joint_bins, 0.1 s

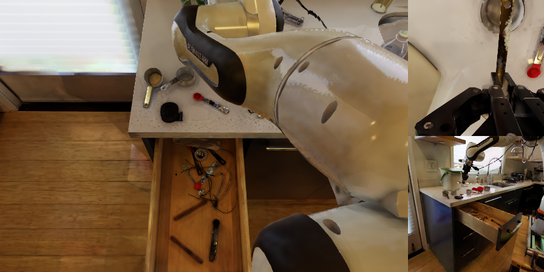R joints -16 21 12 -97 -3 134 -57, 719 -65 116, 26 0 -97, -77 61 -21, 9. Camera 224 104 691, 44 -11 -89, -24 -97 0

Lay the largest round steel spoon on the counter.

128 136 127 132 127 133 128 0
